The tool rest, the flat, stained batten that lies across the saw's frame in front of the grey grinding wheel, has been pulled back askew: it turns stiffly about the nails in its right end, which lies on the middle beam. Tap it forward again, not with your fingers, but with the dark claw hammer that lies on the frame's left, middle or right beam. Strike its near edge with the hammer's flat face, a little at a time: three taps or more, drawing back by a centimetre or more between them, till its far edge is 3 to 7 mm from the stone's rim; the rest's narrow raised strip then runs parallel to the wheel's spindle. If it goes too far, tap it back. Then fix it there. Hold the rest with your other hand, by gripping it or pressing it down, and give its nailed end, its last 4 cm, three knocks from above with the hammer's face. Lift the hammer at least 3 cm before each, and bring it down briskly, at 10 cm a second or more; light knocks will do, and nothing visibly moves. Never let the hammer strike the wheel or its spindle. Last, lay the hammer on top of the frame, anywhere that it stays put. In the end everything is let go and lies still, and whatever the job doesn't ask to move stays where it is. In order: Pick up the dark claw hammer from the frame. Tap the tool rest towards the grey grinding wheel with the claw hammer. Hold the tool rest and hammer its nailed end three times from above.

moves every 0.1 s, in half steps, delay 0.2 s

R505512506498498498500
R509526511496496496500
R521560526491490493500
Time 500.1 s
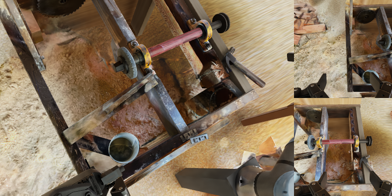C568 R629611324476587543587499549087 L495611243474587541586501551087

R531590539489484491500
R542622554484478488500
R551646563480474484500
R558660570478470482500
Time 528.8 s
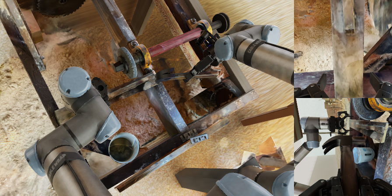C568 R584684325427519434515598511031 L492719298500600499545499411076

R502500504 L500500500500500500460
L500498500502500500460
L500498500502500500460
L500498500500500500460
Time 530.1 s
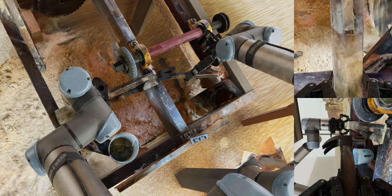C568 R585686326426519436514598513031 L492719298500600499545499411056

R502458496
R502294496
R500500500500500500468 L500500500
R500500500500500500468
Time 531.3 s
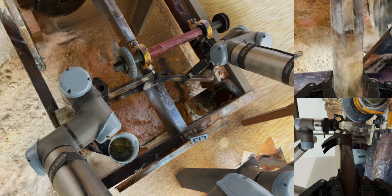C568 R585692326426519436514598513031 L493719298500600499545499411056

R500458500
R500474500
R500486500
R500490500
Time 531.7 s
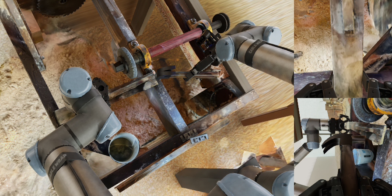C568 R585684326426519436514598512031 L493719298500600499545500411056

R500492500
R500494500
hold
hold
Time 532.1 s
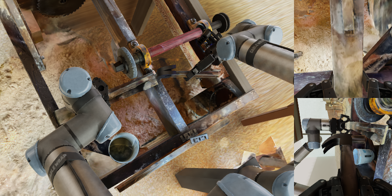C568 R585683326426519436514598513031 L493719298500600499545500411056

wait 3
R502554496498496498490
R503608494498492496490
R503628494498492496490
R501630494498492496490
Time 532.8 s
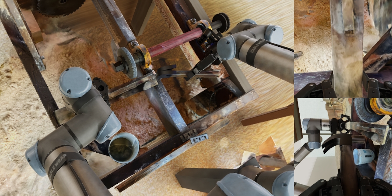C568 R585685326426519435514598513031 L493719298500600499545500411056

R502460496
R502292496
R502356496
R502464496
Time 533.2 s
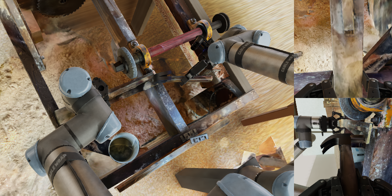C568 R585692326429519433515598512031 L493719298500600499545500411056

R501564494
R502626496
R502638496
R502632496
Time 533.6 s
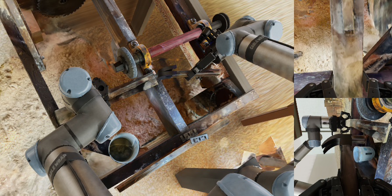C568 R585685326429520433515598512031 L493719298500600499545500411056

R502462496
R502296496
R501332494498500498468
R502410498500500500469
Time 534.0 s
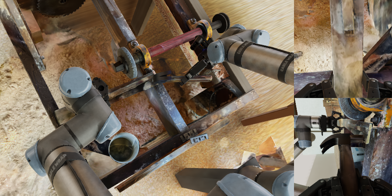C568 R585692326429519432516598512031 L493719298500600499545500411056

R502478496500500500469
R502518496
R502522498
R502516498
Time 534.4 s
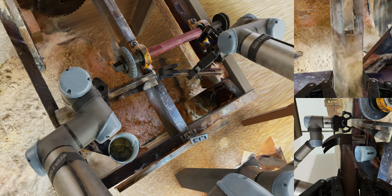C568 R585679326429520432515598512031 L493719298500600499545500411056

R500510498
R500506498
R500504498
hold
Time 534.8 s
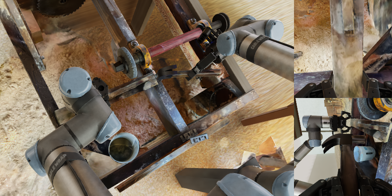C568 R585680325429520432515598512031 L493719298500600499545500411056

hold
hold
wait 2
R504504498508498503490 L500500500500500500532
R506510495517496506490 L500500500500500500532
